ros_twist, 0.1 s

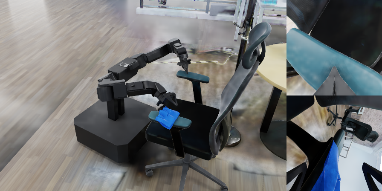R 699 -303 248, 87 -30 -40, 43 6 90, 99. L 568 191 229, 55 -35 -76, -73 -64 -23, 0. Base. Camera 1243 -1448 1208, -45 69 -56, 84 55 0

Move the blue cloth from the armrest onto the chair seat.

right_twist: {linear: {x: 0.000, y: 0.000, z: 0.000}, angular: {x: 0.00, y: 0.00, z: 0.00}}
right_gripper: {position: 0.059}
left_twist: {linear: {x: 0.003, y: 0.000, z: -0.001}, angular: {x: -0.04, y: 0.00, z: 0.00}}
left_gripper: {position: 0.000}
cmd_vel: {linear: {x: 0.000, y: 0.000}, angular: {z: 0.00}}
